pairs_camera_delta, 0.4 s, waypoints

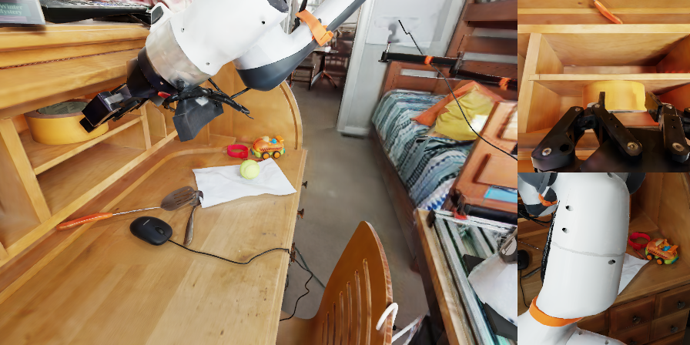R -266 -90 453, -83 38 41, -22 46 -86, 54. Camera 443, 6 -87 -50

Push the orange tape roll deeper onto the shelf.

position x=+38 y=-13 z=-11 rotation rx=+0.8 ry=+1.1 rz=-1.6 grip=+5
